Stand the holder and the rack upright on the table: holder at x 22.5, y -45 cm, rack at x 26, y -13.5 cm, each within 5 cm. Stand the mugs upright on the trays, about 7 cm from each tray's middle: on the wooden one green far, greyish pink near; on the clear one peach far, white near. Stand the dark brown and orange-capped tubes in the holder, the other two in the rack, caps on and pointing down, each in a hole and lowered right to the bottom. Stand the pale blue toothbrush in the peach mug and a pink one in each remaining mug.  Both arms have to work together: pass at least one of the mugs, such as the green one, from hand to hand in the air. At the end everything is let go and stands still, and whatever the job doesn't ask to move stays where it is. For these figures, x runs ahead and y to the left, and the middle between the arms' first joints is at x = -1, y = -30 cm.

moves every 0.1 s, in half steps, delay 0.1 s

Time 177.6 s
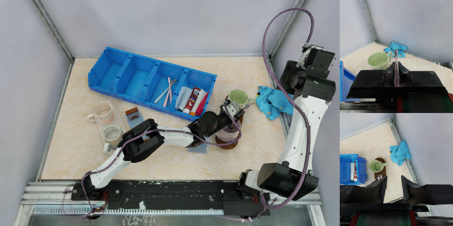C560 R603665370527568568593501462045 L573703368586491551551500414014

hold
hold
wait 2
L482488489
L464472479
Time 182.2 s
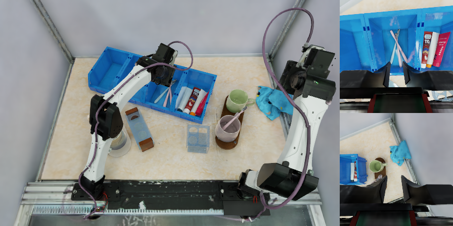C560 R603665370527568568593501462045 L489709411517583553593505463037

L496498507497494495500
L498492506498496493500
L501488504500496494500
L500488506500496494500
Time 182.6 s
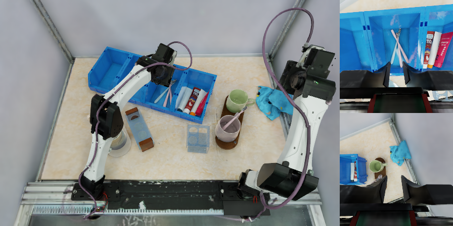C560 R603665370527568568593501462045 L488710412517584552593505463037

L498488506500496494500
L498488506500496494500
L499492504
L499496502
hold
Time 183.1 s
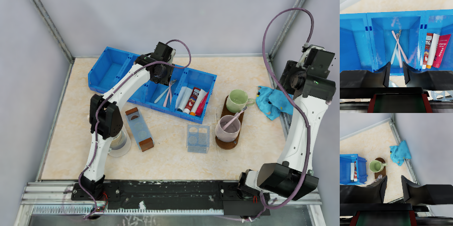C560 R603665370527568568593501462045 L488709413518583552594502465037

hold
hold
hold
L504516495492496491500
L505532489485490481500
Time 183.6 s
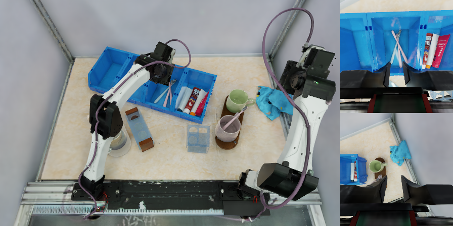C560 R603665370527568568593501462045 L488709412518583552594501465037

L507550483477486470493
L506566479470482466493
L509566478469482462491
L518552482473480457495
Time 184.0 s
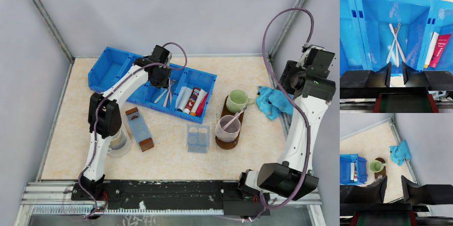C560 R603665370527568568593501462045 L487717410524587543595488473031

L523550484477482458493
L525546485480484461500
L532542491489490468500
L535538496495494476500
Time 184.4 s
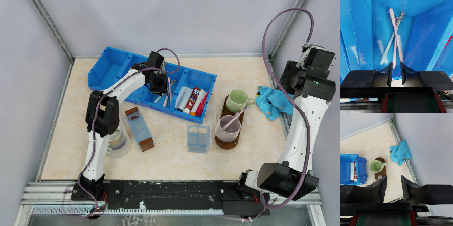C560 R603665370527568568593501462045 L488727406533588534594470486024

L530526498501498484500
L527528500503500490500
L524536497502500494500
L521540492
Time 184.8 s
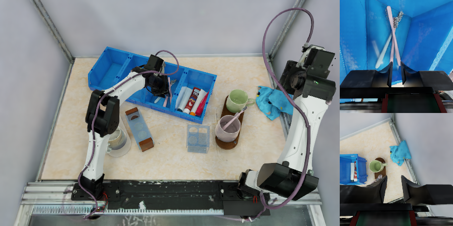C560 R603665370527568568593501462045 L491729407539585534592462489024

L517544490
L518542489
L518538489
L518534487
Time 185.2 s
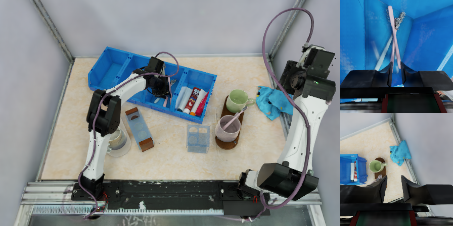C560 R603665370527568568593501462045 L492733408539585535592461490024

L517536484
L515538484
L513536485
L511532484
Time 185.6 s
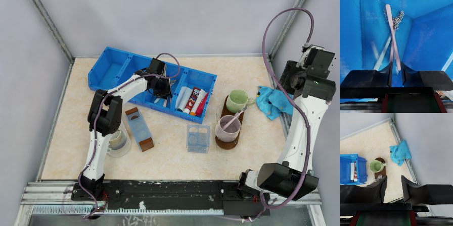C560 R603665370527568568593501462045 L493734408540584536591461490024

L508530486
L507530483
L505530483497504503500
L505530483497504503500
